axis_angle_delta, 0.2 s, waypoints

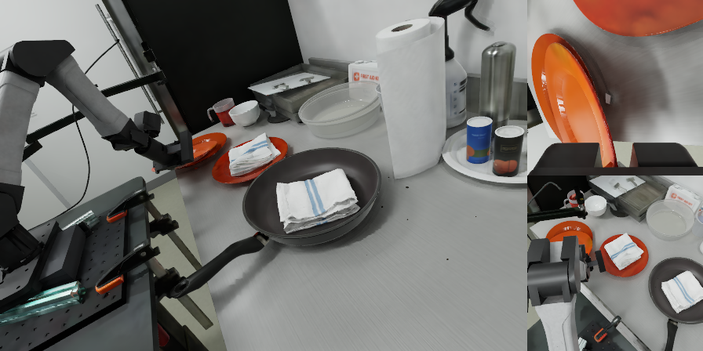R 252 416 68, 30 57 -77, -36 -68 -64, 4. Camera 353 -538 445, 16 85 -51, 87 -36 -33

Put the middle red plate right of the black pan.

position: 0.8 0.3 -1.6; rotation: 0.78 -0.53 -0.32 3.0; gripper: 3.0
